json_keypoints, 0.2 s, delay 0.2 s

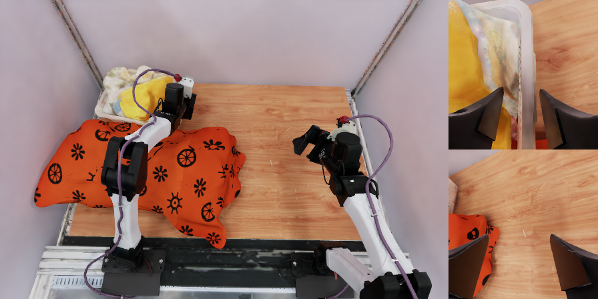R 338 -249 216, 88 14 -44, -6 -91 -41, 88. L 567 190 99, 84 -8 -54, -19 -97 -16, 53. Camera -111 28 985, 48 -1 -88, 1 -100 2
{"right": {"points": [232.0, -266.6, 268.9, 341.2, -200.4, 237.6, 335.1, -298.4, 193.7]}, "left": {"points": [466.9, 199.4, 164.4, 560.4, 155.1, 93.5, 574.5, 225.3, 105.4]}}

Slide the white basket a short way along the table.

{"right": {"points": [232.0, -266.6, 268.9, 341.3, -200.4, 237.7, 335.2, -298.4, 193.8]}, "left": {"points": [462.5, 195.1, 153.2, 554.4, 150.6, 80.6, 568.6, 219.9, 91.4]}}
